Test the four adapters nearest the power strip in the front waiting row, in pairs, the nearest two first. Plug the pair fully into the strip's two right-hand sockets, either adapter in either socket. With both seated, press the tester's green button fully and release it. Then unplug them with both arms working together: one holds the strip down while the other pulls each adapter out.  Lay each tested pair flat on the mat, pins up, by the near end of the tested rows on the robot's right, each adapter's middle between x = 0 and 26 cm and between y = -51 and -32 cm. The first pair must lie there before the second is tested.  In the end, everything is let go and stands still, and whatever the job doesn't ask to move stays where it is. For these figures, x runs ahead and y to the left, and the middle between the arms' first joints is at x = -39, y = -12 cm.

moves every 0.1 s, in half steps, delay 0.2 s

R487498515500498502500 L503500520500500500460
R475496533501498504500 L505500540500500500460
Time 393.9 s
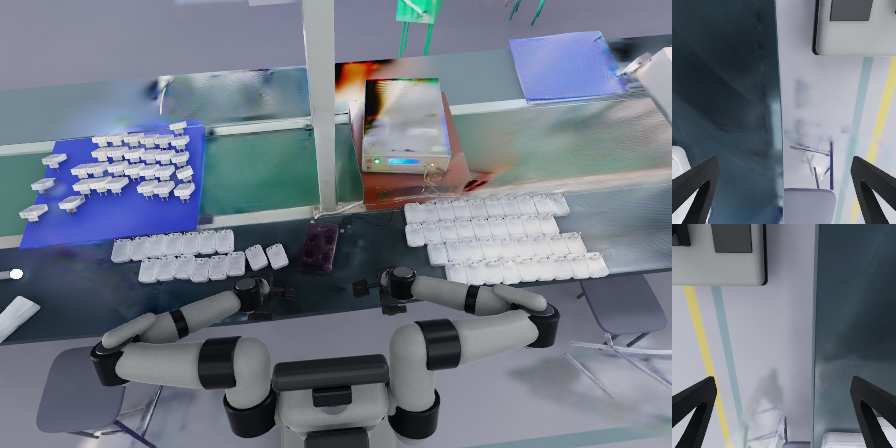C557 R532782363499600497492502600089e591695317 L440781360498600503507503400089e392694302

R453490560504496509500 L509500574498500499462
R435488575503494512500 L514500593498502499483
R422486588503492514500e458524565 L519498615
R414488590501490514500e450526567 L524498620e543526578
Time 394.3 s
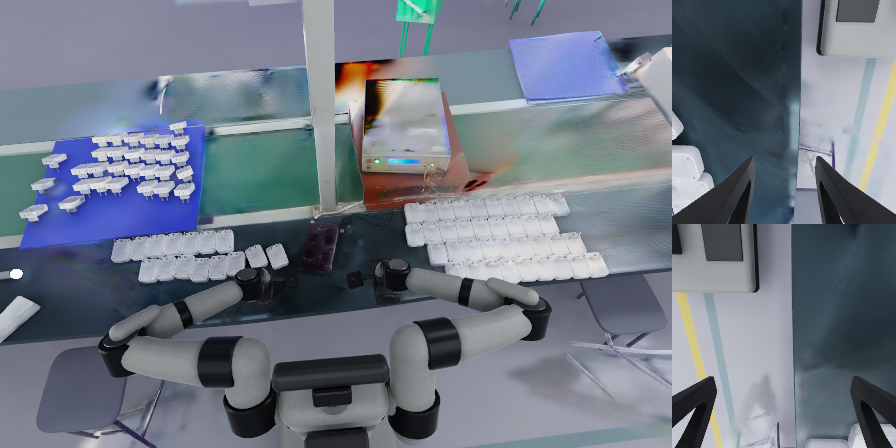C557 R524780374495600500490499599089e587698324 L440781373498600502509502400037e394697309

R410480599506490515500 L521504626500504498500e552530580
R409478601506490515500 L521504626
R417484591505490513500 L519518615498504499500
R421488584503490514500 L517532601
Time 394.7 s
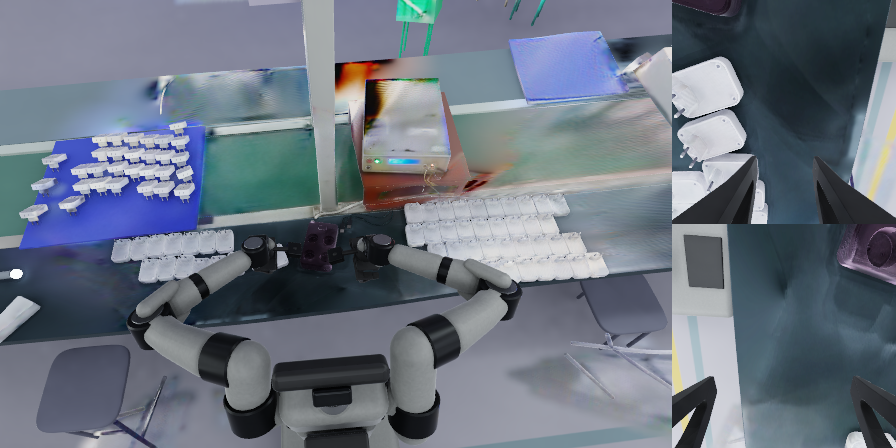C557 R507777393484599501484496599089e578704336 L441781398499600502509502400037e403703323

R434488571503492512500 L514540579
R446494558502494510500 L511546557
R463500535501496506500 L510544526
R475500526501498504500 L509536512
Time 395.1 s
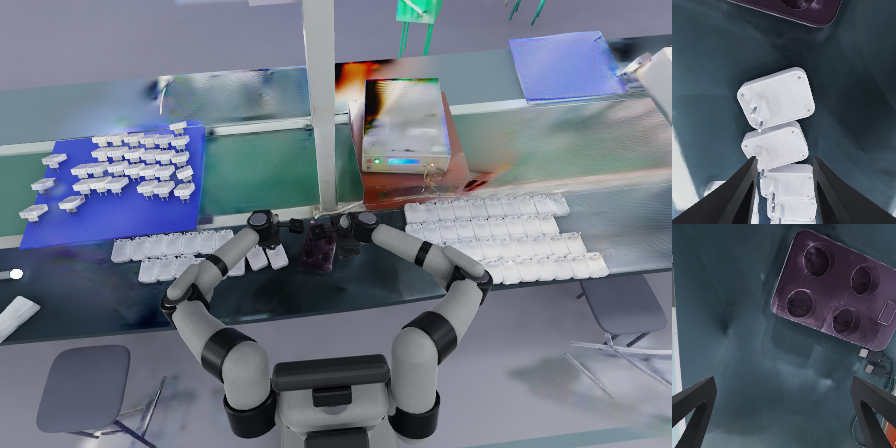C557 R494774408476597503480492598089e568709344 L442786416499600502508502400037e412710334

R489500513 L509522502
R499502506 L504510499
R504504501 L502504500
R504504501 L500504500
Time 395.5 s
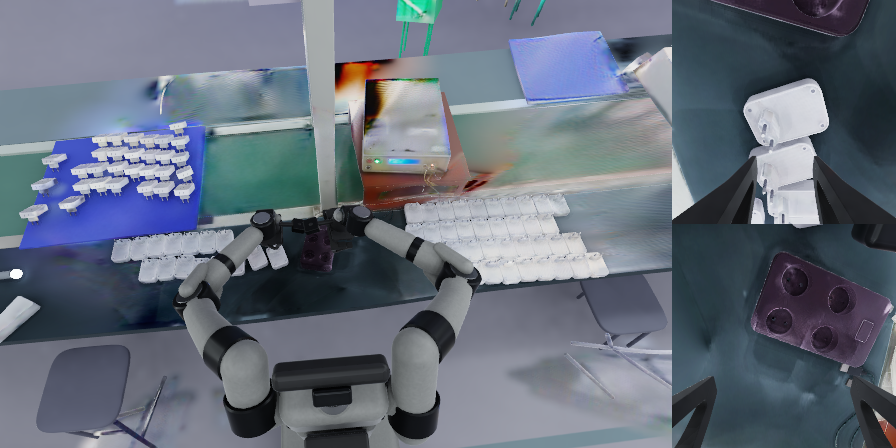C557 R490773412474597503479491597089e564710346 L443790418500600501508501400037e416713336

R504504501 L502504500
R504504501 L502504500
R504504501 L502504500
L501504498
L500504498
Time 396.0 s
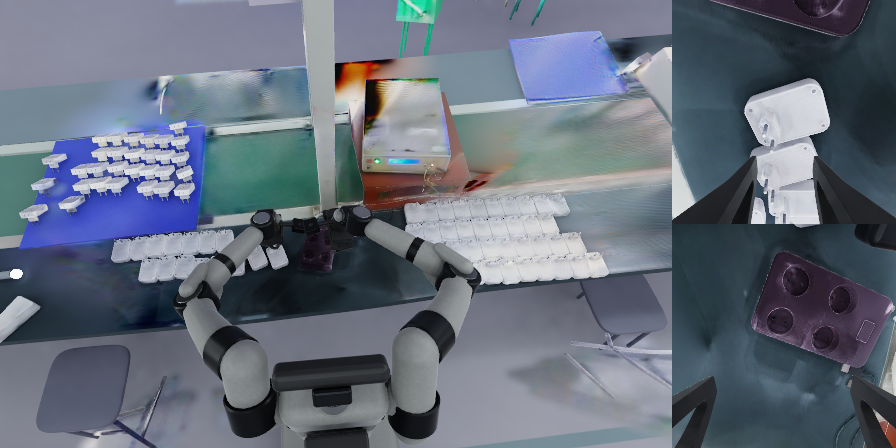C557 R491774412474597503479491597089e564711346 L443790418499600501508501400037e416713336

hold
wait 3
L495506503500488498500
L490510509500478498500
L487516513500464498500
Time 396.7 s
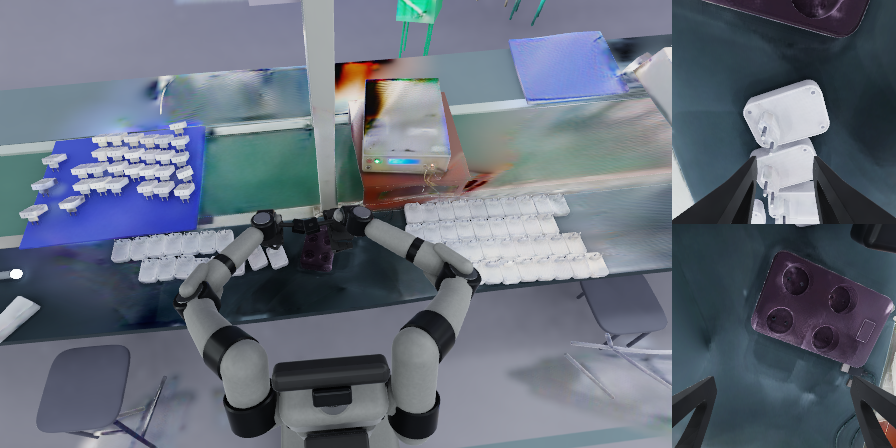C557 R491774412474597503479491597089e564711346 L443791418500600501509501400037e417714337

L488518517500458500500
L493528514500466498500
L498538511500476498500
L499552504500486500500
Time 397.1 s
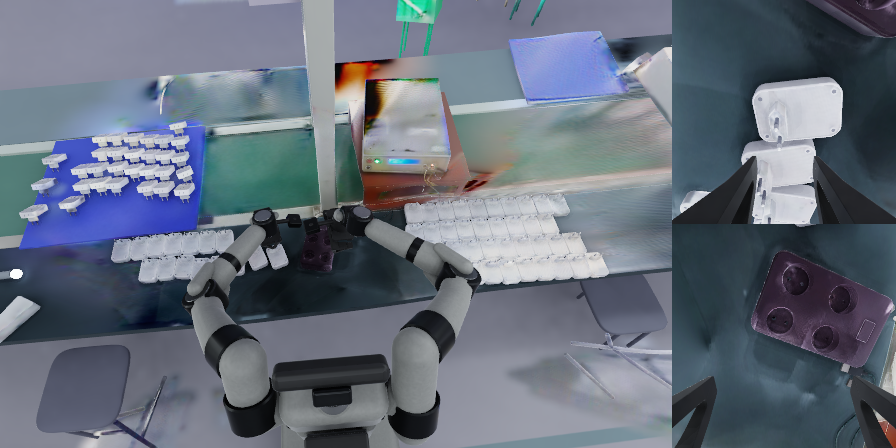C557 R491774412474597503479491597089e564711346 L439796421500600500535500406037e422718339

L502560500
L508552498
L506540501
L505516503
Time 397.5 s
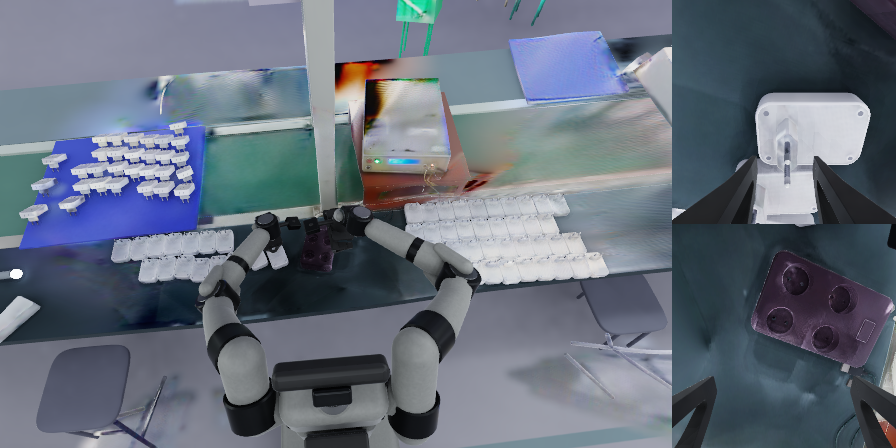C557 R491774412474597503479491597089e564711346 L438806421500600499539500408037e425722340

L503502503
L503496503
L501498504
L501498504
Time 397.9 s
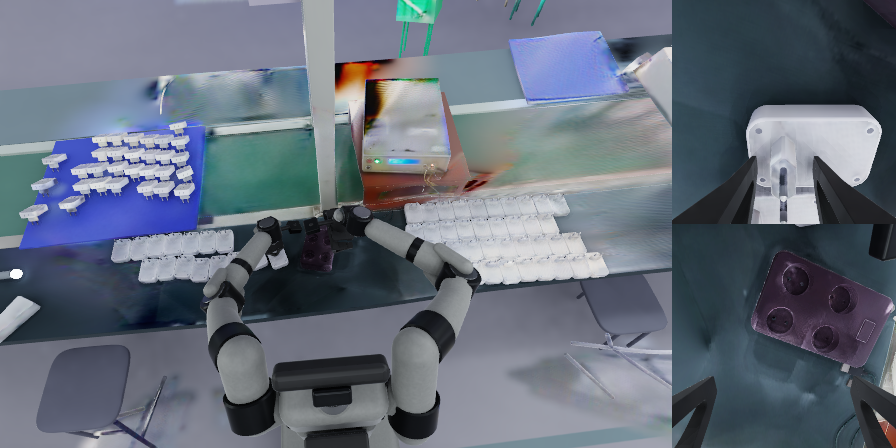C557 R491774412474597503479491597089e564711346 L439808421500600500539500408037e427724341

L503496503
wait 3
R498498500501496504500 L498498500500500500463
R498498500502494508500 L500496500500500500463
R500496500504492516500 L500496500500500500477
R498496499503488522500 L502498500500500500487
R496496499504484528500 L502484500500500498488
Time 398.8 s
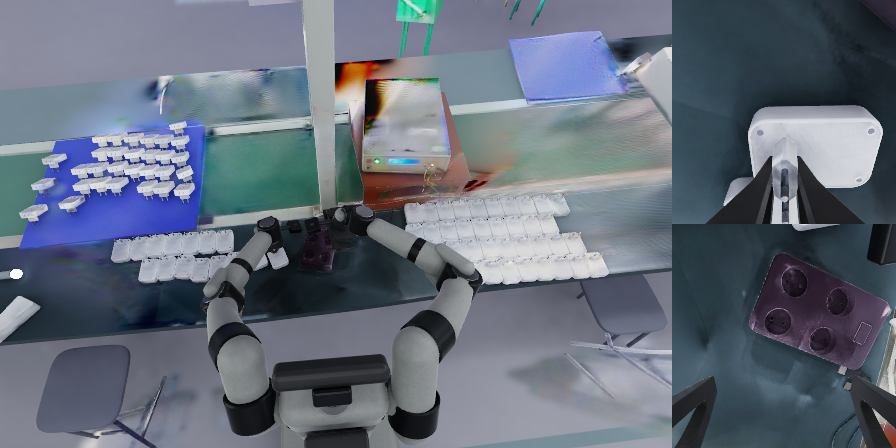C557 R490773412467594503475488596089e567713344 L439808421500600500539500408014e426724340

R498496499507480531500 L501468498501502498488
R495496497508480535500 L498454500512506489490
R495496497506480536500 L494448501521508483490
R495496497506480536500 L486448495530510472490
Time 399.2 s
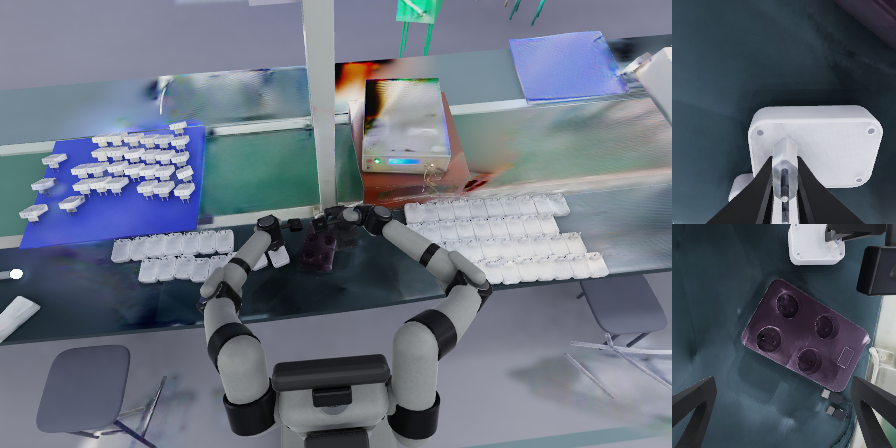C557 R489771412447585502465476590089e571718341 L442801422506600506536503407014e419723336

R498496499506480536500 L489450490537514465490
R497496497507480537500 L493456477540516462490
R493496497507478537500 L499460467540516462490
R489494496505478538500 L511464460540518462490
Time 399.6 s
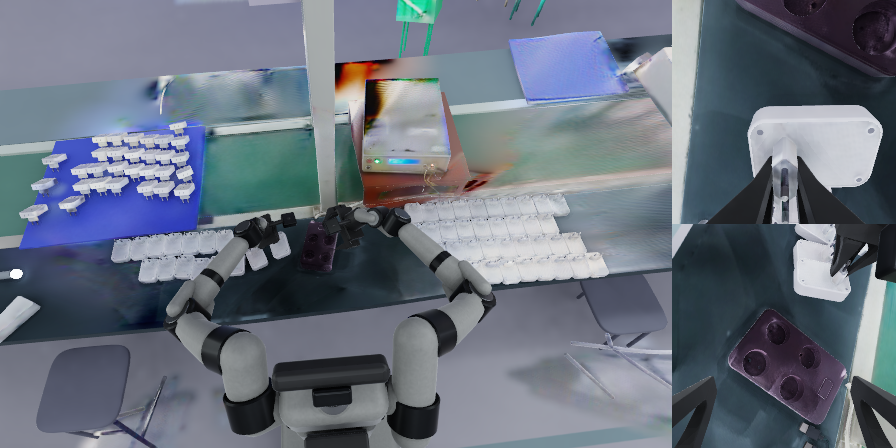C557 R489769413430571498460463584089e573724339 L442789422529591529529520407014e405723325

R485490495505478538500 L513466458540518462490
R486488495507478537500 L517466457540518460490
R486490495507478537500 L519466457540518460490
R485490495507478537500 L521466456540518460490
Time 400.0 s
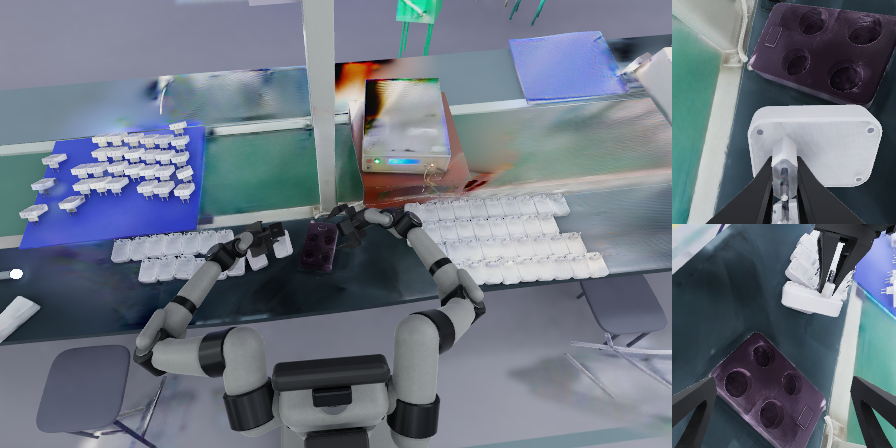C557 R489768413415552489458448575089e567732340 L447780416557566548525542413014e394725310

R483486496507478537500 L524464455542518459490
R474486494506480534500 L525464457542518459490
R468488493505484530500 L521466460539518458490
R454492486504490518500e448488523 L528470471535514463490
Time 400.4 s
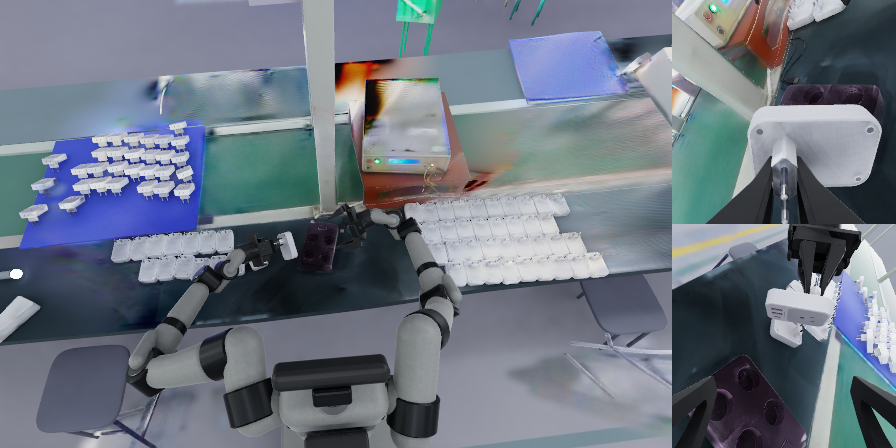C557 R488767412408530477462435566089e554738344 L452769407581525553529561427014e393733302

R445494484502496510500e480484513 L541472480532512468490
R456490490 L551480500520508481490
R471488499 L554488520510504489490
R476496495 L545494524
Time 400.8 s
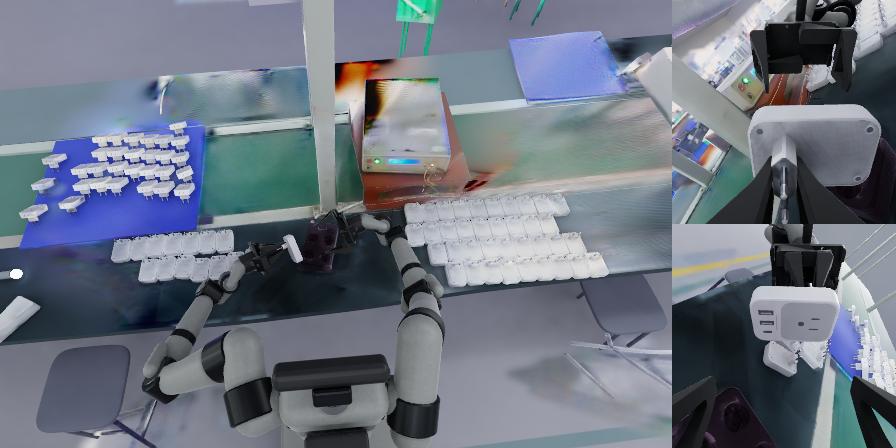C557 R480767409406524474465432565089e548738346 L459766403587502549535568435014e397741301

R483500496 L536494520
R492498500 L518500508
R494496499 L509502502
R496496501e499490504 L504502501
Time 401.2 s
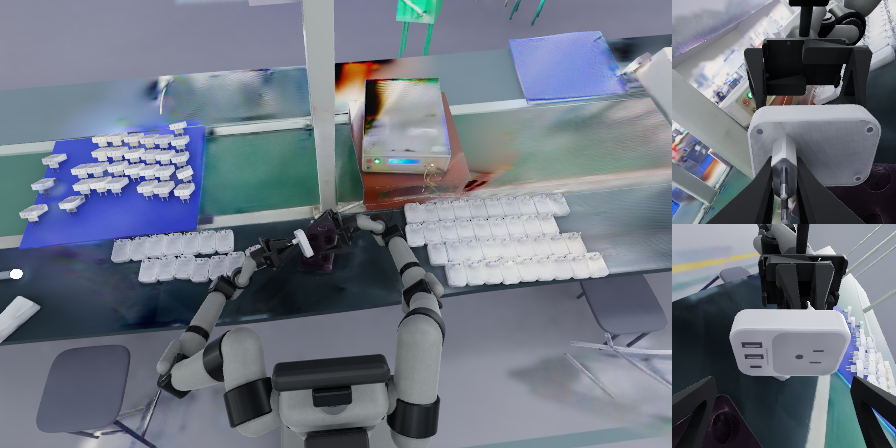C557 R476767408407525474464431563089e548737346 L465764407587499549537568437014e401746304

R496496501e499490504 L504502501
R499494502 L504502501
R499488506 L504502499
R501490504
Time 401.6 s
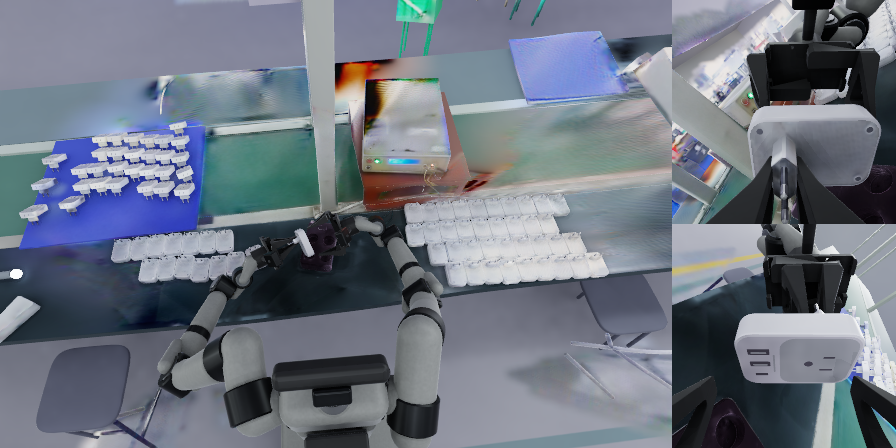C557 R476769407407526473463433564089e548737347 L465764407587499549537568437014e402746304

R499494502
hold
hold
hold
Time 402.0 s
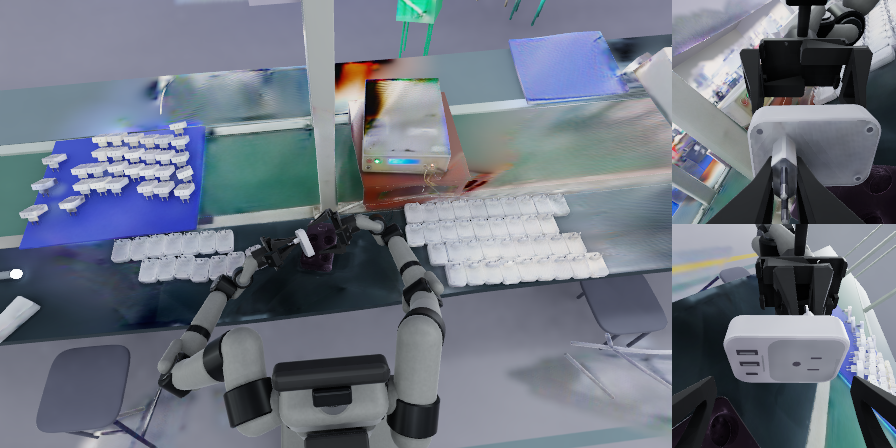C557 R476767408407525474464432564089e548736347 L465765407587499549536568436014e402746304

hold
R495500497
R491500496500500498500
R489500496499502496500
R492502500499502494500
R494504499499502494500
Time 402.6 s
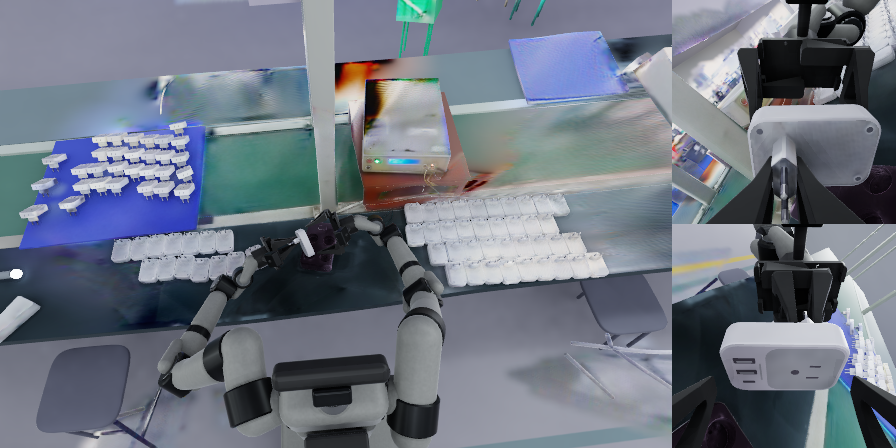C557 R474766407406525475465432564089e549736346 L465765407587499549536568436014e402746304

R493506497
R491506498
R493506497
R491506496
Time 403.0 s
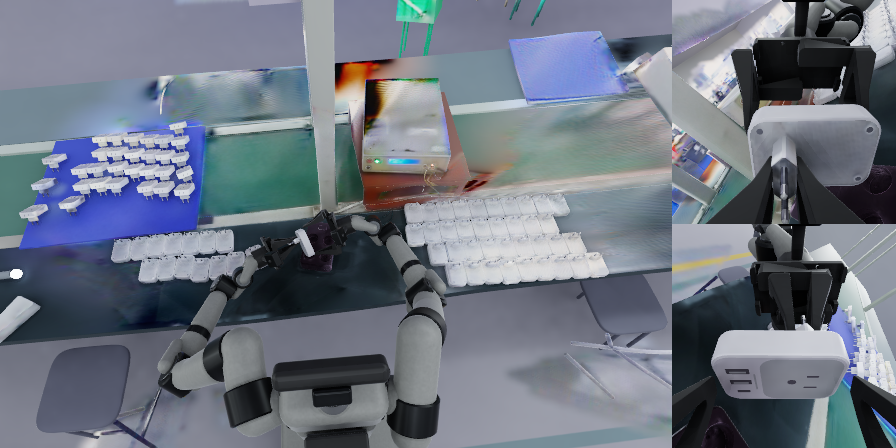C557 R473766407407526475464432564089e550736346 L465765407587499549536568436014e402746304

R488508494
R491508498
R489508496
R488508494
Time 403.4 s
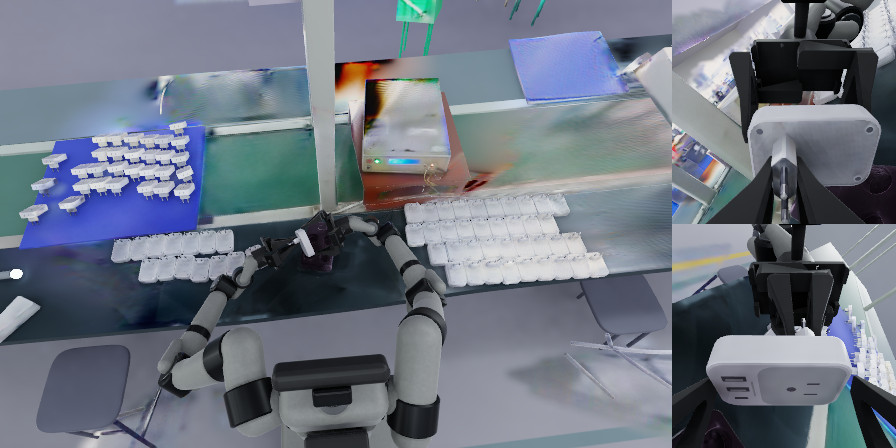C557 R471767407407526475464432564089e550736346 L465765407587499549536568436014e402746304

R486508495
R486508495
R491506496
R495506497
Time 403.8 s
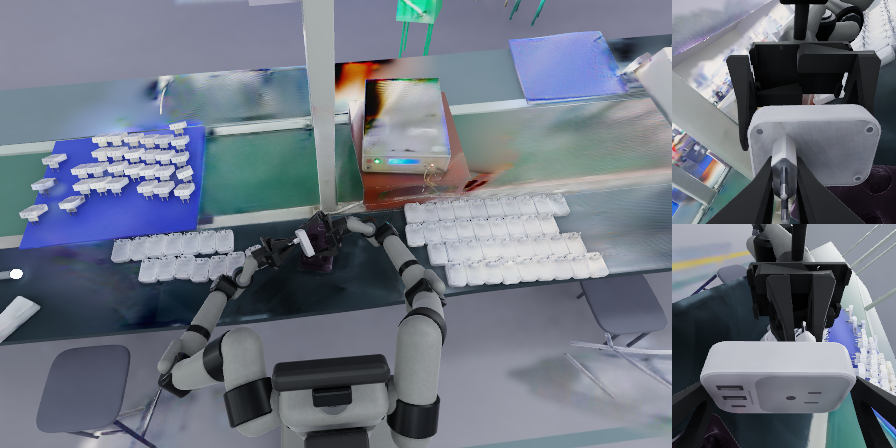C557 R469767406407527475464432564089e550736346 L465765407587499549536568436014e402746304

R498506499
R500506500
R500506500
R500506498
R498506499
hold
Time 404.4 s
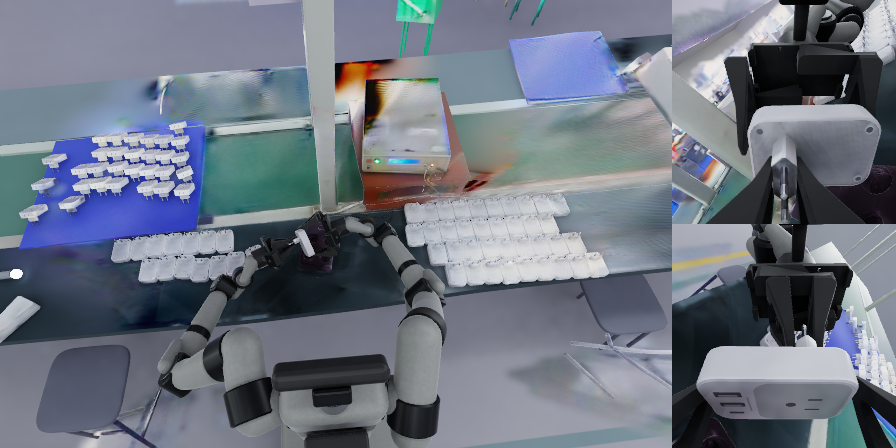C557 R468767406407527475464432564089e549736346 L465765407587499549536568436014e402746304

hold
hold
R500500500500500498460
R500500500500500498460
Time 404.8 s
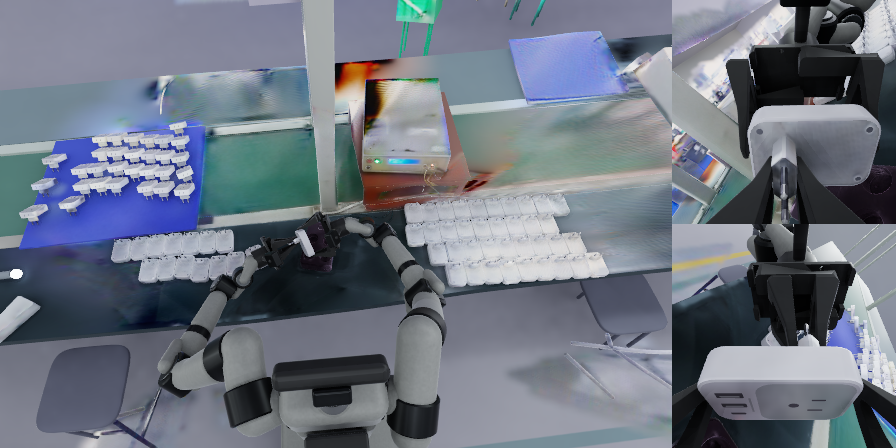C557 R468768406407527475463433564089e549736346 L465765407587499549536568436014e402746304

R500498500500500500460
R500498500500500500460
R500498500500500500460
hold
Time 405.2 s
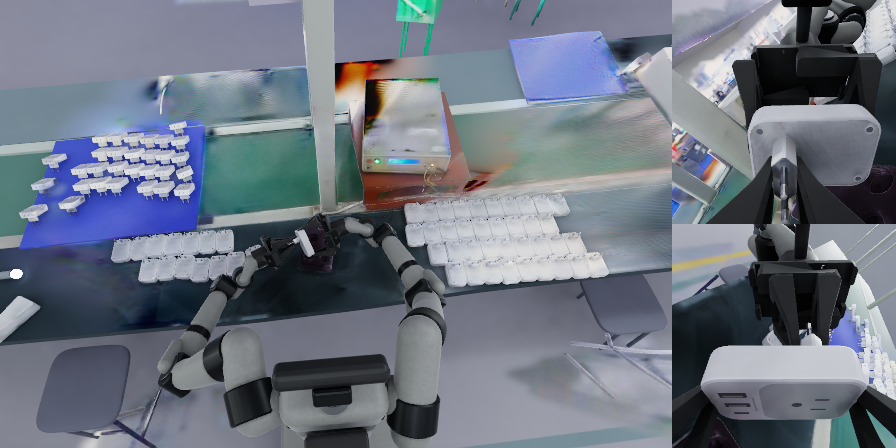C557 R468768406407527475463433565081e550736346 L465765407587499549537568437014e402746304

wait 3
L500500500500500500525
L500500500500500500525
L500500500500500500521
L500500500500500500505
hold
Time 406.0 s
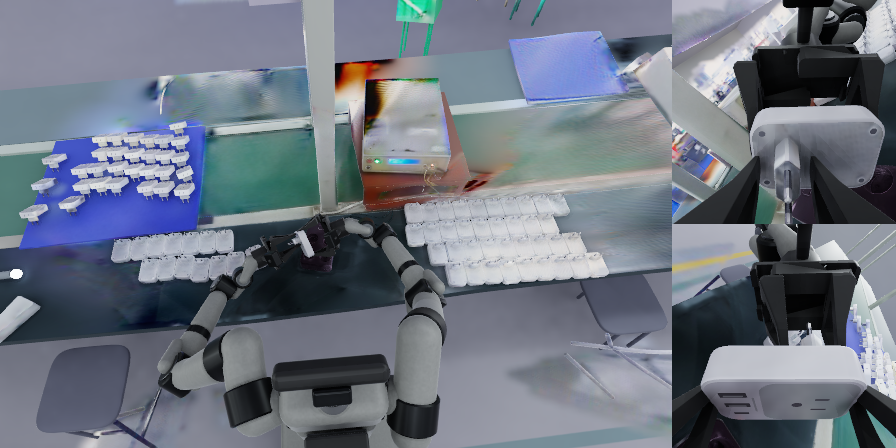C557 R468768405407528475463433565081e550736346 L465765407587499549537568437037e402746304

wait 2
R516500508505500495490 L484502492
R531500517506500492490 L467502483
R544502529519498475490 L451502476492496508500
R547504532529496458490 L443502474483492514500
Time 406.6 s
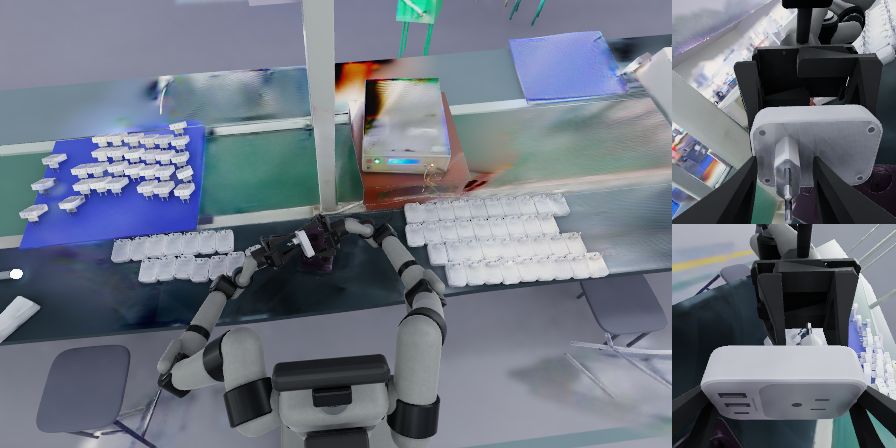C557 R470769406408530475461434564081e551734346 L463765406587499549536568437037e399743303

R547498534537494448490 L438508480470486528500
R548498538539494446490 L435514486459480536500
R552504537538494444490 L436520500456480541500
R552508537538496444490 L436520515456480541500
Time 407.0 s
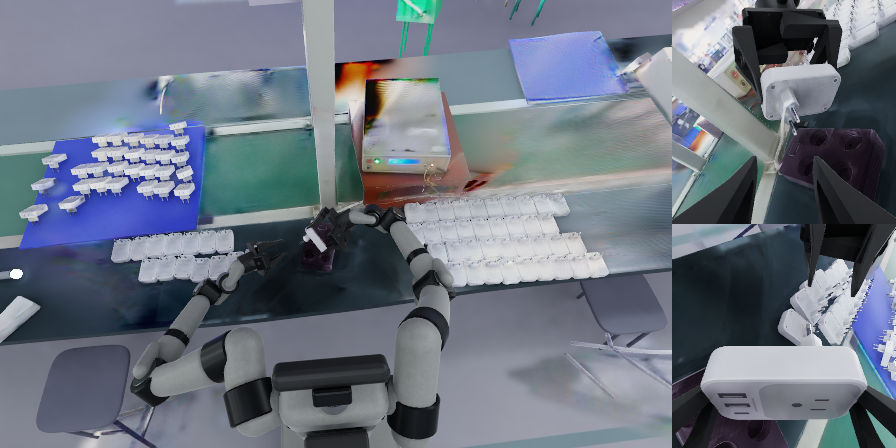C557 R479771412425563482437438547081e555726348 L453768401581524553531559426037e391730298

R548512538540494443490 L442524526456480541500
R546514539540494443490 L451524528456480539500
R536524533538494444490 L453522538458480539500
R527532529538494444490 L462520540457482537500
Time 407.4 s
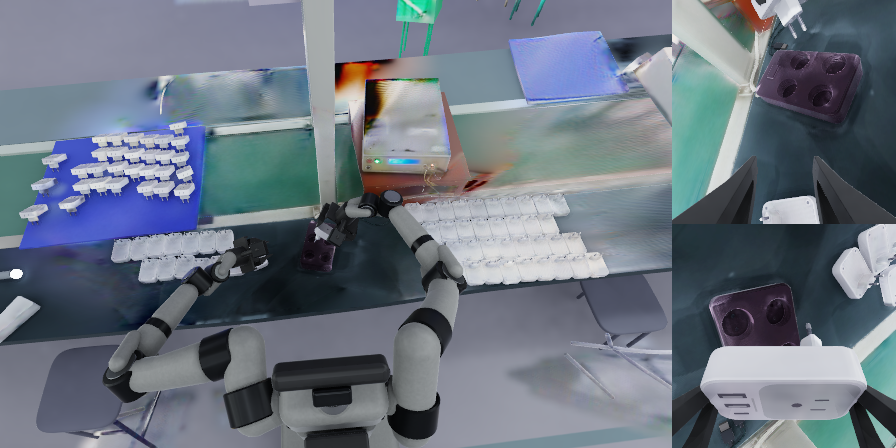C557 R489775419458591501413459529081e558717349 L439775405559563550529542414037e388716300

R516540523537494446490 L463522542457482537500
R508540519535494449490 L464522541457480537500
R499540515526496461490 L469518544459480536500
R493538516518496473490 L472516546459482536500
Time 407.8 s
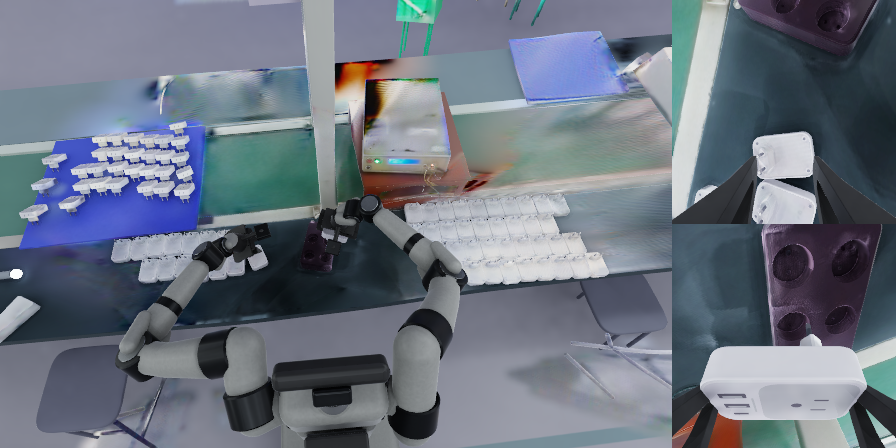C557 R494784424495597525402490519081e556715349 L429782411531590531533520408037e394716312

R498532517509500486490 L475516543463484533500
R503534514503502493490 L481518541466486531500
R501524506 L496530528478490520500
R498512500 L508542517488496509500
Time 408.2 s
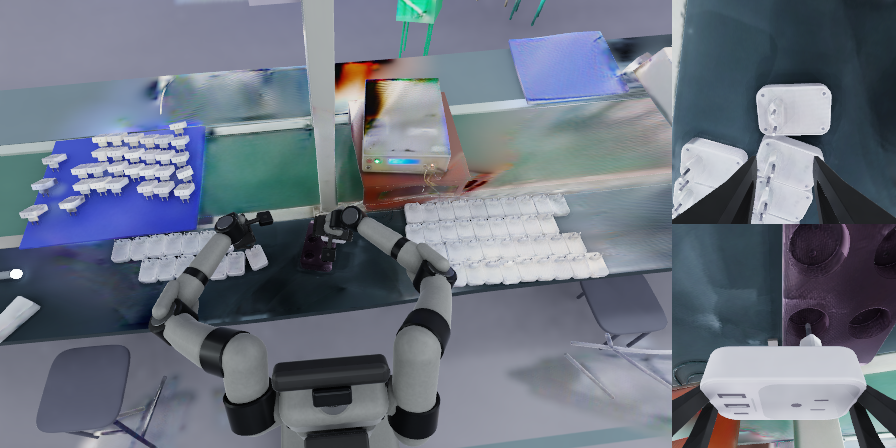C557 R494791427507594533401501517081e552717350 L420788419502600504543503410037e408716330

L510540506
L504536499
L504518501
L503504503
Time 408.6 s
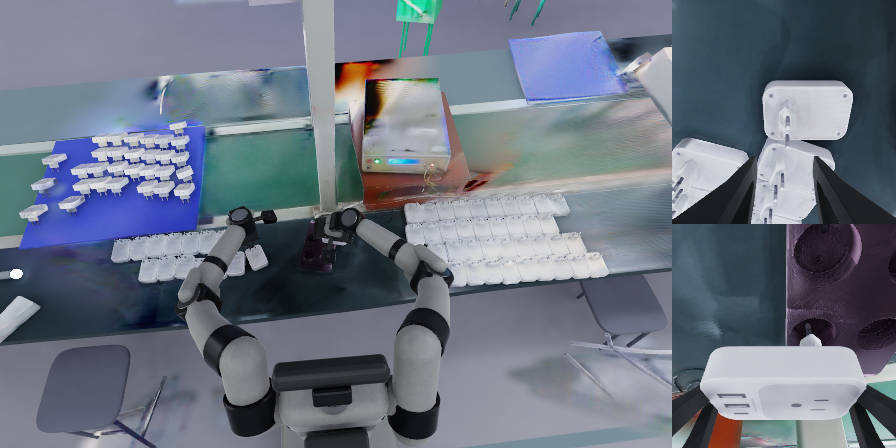C557 R493792427507594533401501517081e551718350 L420795420499600499544500410037e416717336

L501500504
L501498504
L501498504
hold
hold
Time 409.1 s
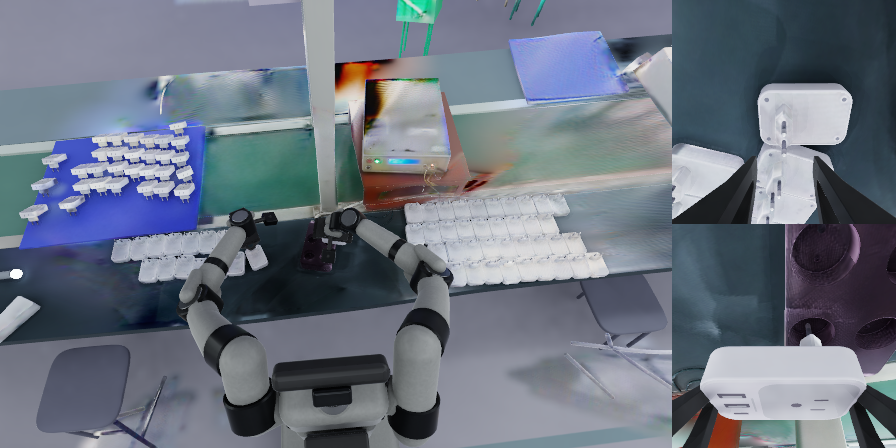C557 R493792427507594533401501517081e551718350 L421796420500600499544500410037e416718336

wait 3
R500504502 L500506500
R499508502 L500510500
R499508502502498501490 L500512500
R497508503 L502512500
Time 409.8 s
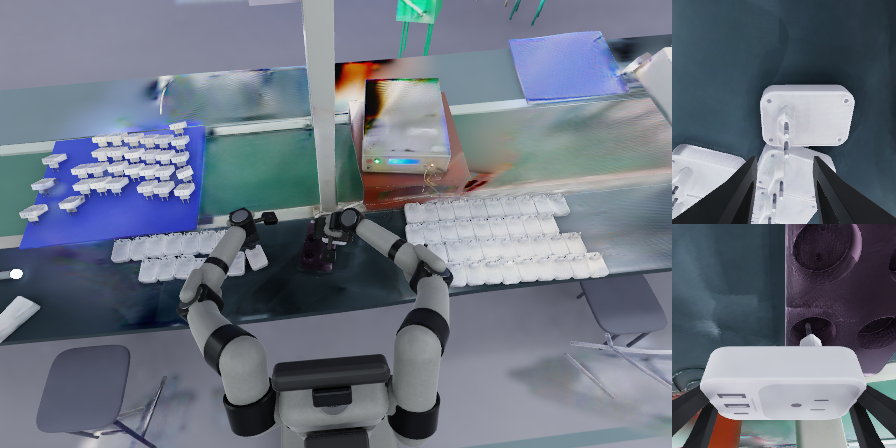C557 R493792427507594533402501517081e550718350 L420796421500600500544500410037e416719336

R499512502 L502510500
R498512500 L502510500
R496512501 L500510500
R494510501 L500510500
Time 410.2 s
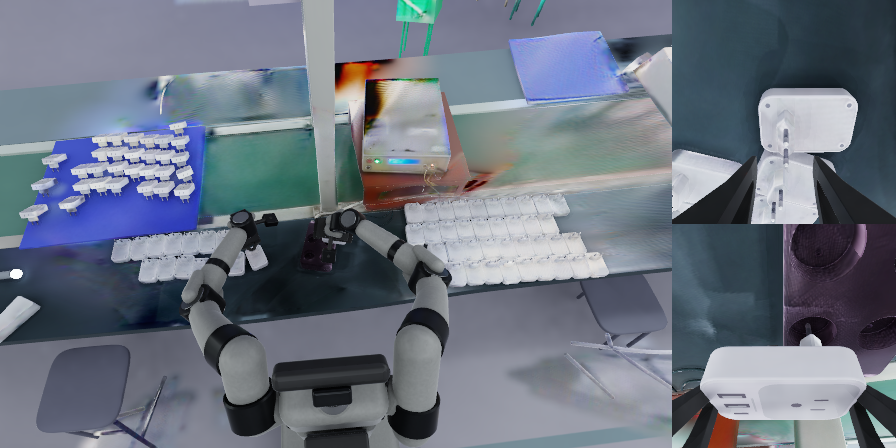C557 R493794428506594535401500516081e549719351 L421798421500600500544500410037e417720336

R497510503 L502510500
R496504501 L502510500
L502512500
L500512500
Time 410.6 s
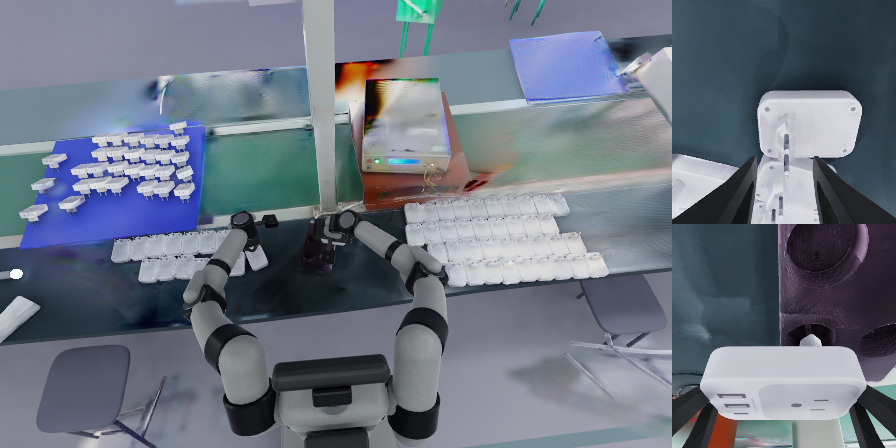C557 R492796429506594535401500516081e548720351 L421800421500600500544500410037e418721337

L500506500
hold
hold
hold
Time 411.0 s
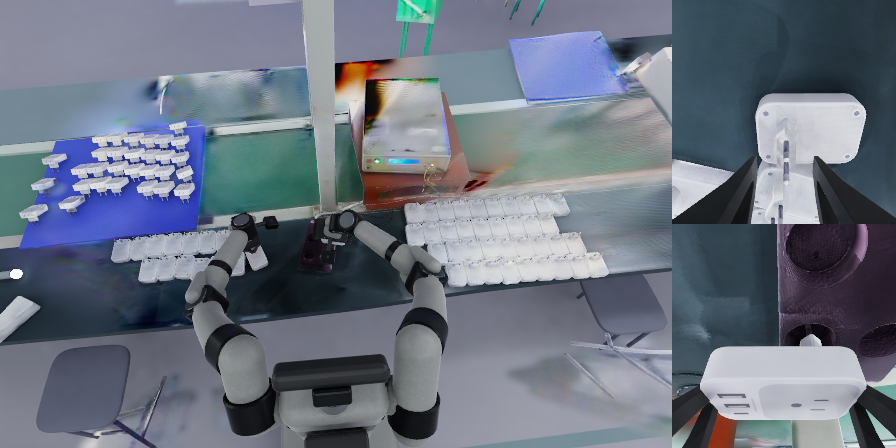C557 R492796429506594535401500516081e548720351 L420802420500600500544500410037e418722337

hold
R500504498502500500490 L502502500
R499508496 L502508500
R499512496 L502510500
R504512499 L502512500
R502510501 L500508498
R502510501 L500508498502498500500
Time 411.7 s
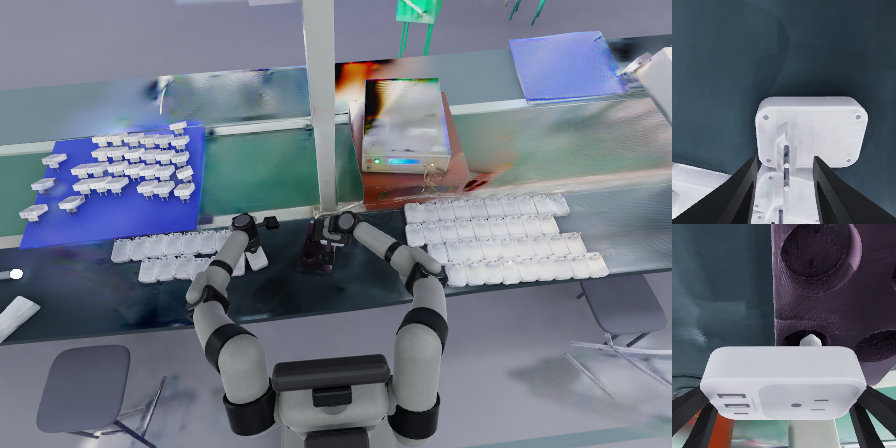C557 R492797428505594535401500515081e548721350 L421803421500600500544500410037e419722337

R503512503 L500508500
R500512502 L500508498
R500510500 L498508499
R500510500 L500510498
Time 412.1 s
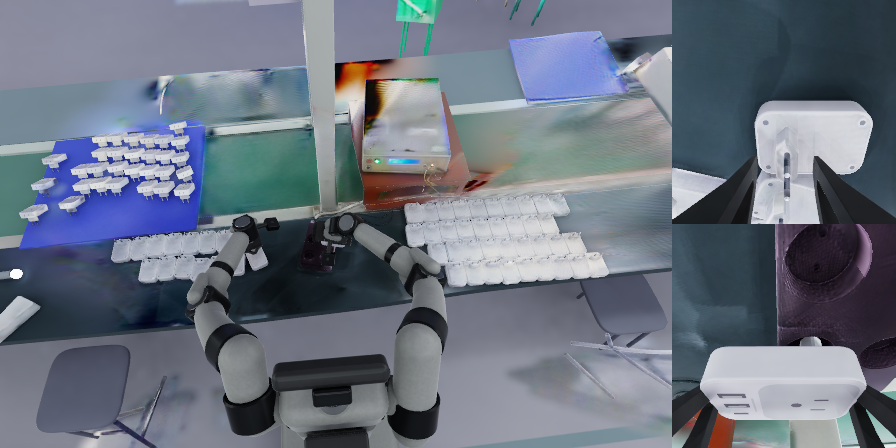C557 R492799428506594535401500516081e548722350 L421804421500600501544501410037e419723337

R502510500 L500514498
R501512498 L501514498
R501512498 L500512498
R503516495 L500512498
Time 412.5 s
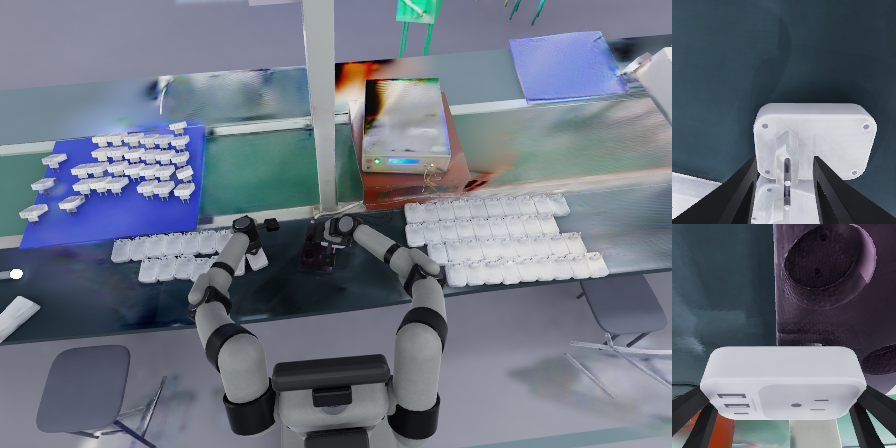C557 R492800428505593535401500516081e548722350 L421806421500600501545501411037e420724337

R503516495 L500508498
R503518493
R502518491
R502520491
